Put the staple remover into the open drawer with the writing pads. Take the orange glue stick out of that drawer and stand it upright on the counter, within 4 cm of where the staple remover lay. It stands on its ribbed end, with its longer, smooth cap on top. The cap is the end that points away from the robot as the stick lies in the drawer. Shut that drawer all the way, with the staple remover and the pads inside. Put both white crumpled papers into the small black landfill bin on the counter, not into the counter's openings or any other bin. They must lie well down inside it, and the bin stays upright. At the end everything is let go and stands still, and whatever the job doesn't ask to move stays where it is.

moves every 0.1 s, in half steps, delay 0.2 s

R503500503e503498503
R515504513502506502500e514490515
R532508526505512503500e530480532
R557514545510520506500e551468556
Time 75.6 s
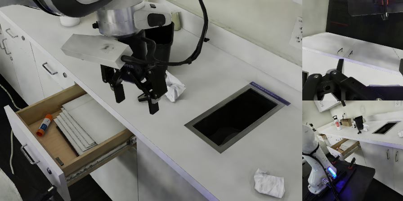C541 R495623383513598482423521560088e395563318

R583520562514530509500e575456580
R608530575515538511500e600452603
R634542581515546511500e623452623
R656560585515552511500e642462637
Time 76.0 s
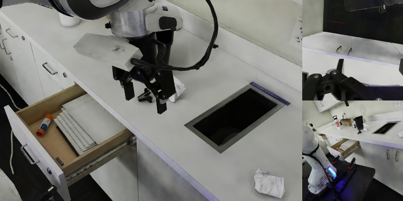C541 R500626388510599486428517567088e400560323

R674578583515556511500e660476645
R688596576512560510500e673494649
R698614565512564508500e683516647
R704630554510566506500e688538641
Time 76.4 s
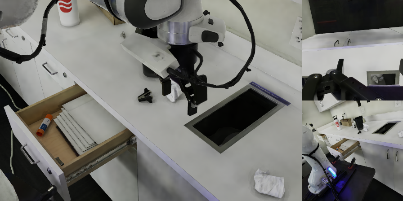C541 R520635398503600493446507584088e417555339

R703646540507566505500e688560631
R698656525507564503500e683580618
R689662512504560501500e672594604
R674660499502558500500e656604589
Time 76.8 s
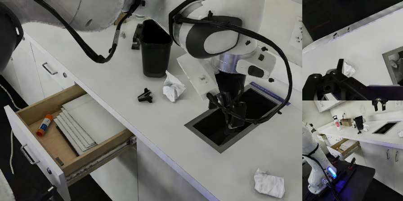C541 R547656404498600498475501597088e441559357

R656652491502552498500e639608574
R634638487501546496500e617604559
R612618486499538496500e596594545
R588590489499532496500e572580531
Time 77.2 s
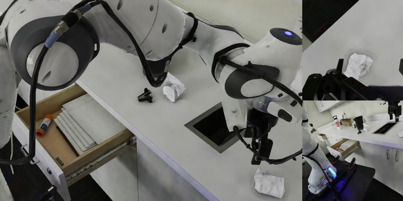C541 R569681401497600500503500600088e462571370

R567558496501522496500e550558522
R546526504501514496500e529536512
R530504508503508495500
R523494509503506495500
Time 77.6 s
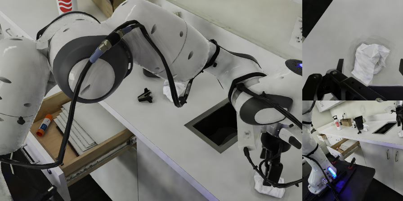C541 R579696398498600499516502599088e473582374

R516492509503506497500
R514494507503506497500
R512494508
R511496506
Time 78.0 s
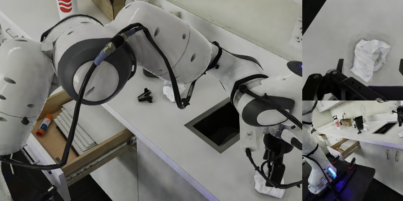C541 R581696399499600499518501598088e474583375

R509500504
R505502503
R502504502
hold
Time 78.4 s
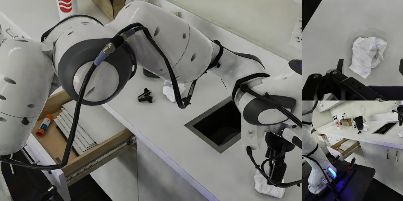C541 R582695399500600500520500598088e474583375

hold
hold
hold
hold
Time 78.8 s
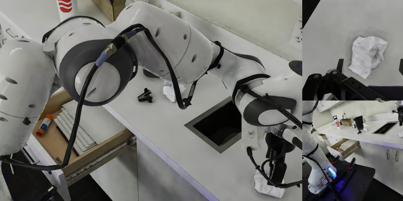C541 R583696399500600500520500598088e474584375

R502526502500510500500
R507552503500520500500
R507574503498518500500
R506584501498512500500
R506560501498506500460
R505532503500502500460
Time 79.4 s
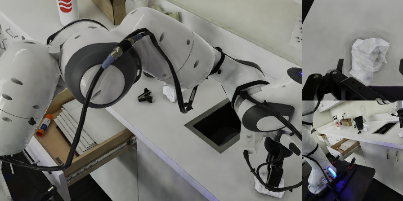C541 R583702399500600500527500596088e476586376

R505508503500500500460
R503496503502500500460
R503492503502500500460
R500496502500500500460
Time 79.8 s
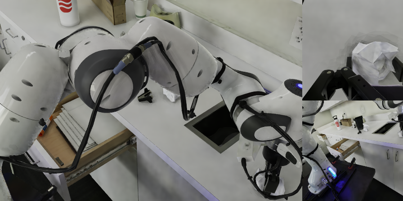C541 R583709399500600499529501596060e478590378

R496498501500500502460
R496498501500500502460
R496498499500500502460
R496498499
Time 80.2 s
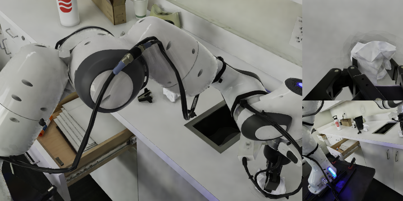C541 R584708400500600500529500596049e478590377

R496498499
R496498499
R496498501
R493464506502502502490
R488428513506504501490
R474398542510506500490
R458380570515510501490
R437386596516510501490
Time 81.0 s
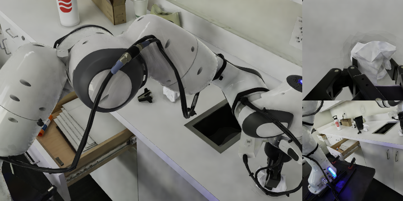C541 R584704401500600501530499595049e477588377

R424400611517510502490
R422428601515510503490
R426448586511508502490
R434460572509508502490
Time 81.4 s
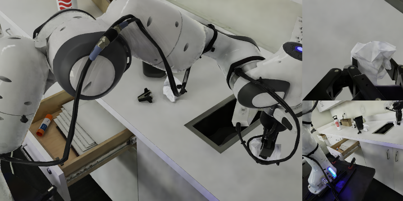C541 R579687416501599510534490593049e471581376

R449474546507506503490
R451474547507506503490
R450474552506508501490
R446470563508508500490
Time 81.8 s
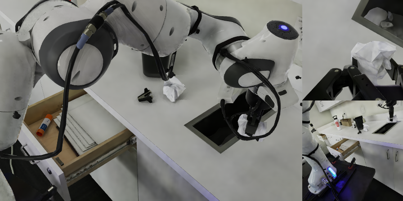C541 R572680429501599515537485592049e465576377

R454476551506506501490
R454474553506506501490
R455474557506506501490
R451472566508506500490
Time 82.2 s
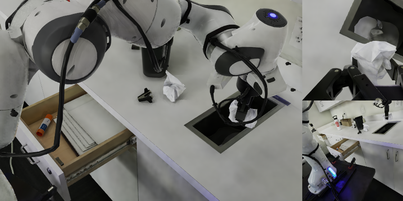C541 R566675438501598519539482590049e462574378

R456478552506506501490
R457478554506506499490
R455480559506506499490
R453478567508506498490
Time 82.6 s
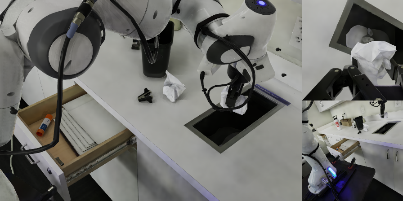C541 R561671448500597522541480589049e459573379

R460482554506506499490
R463482557508506498490
R464482561508508498490
R460480572508508498490
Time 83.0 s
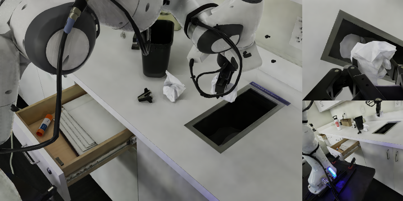C541 R555668458500597525543478587049e457572380

R470484560505506497490
R469484564507506496490
R470484570507506496490
R466482577507506496490
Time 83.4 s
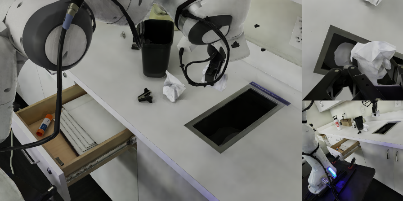C541 R549665467500596528545475586049e454571381

R475486563505506497490
R474486567505506497490
R474488571505506497490
R471490582507506496490
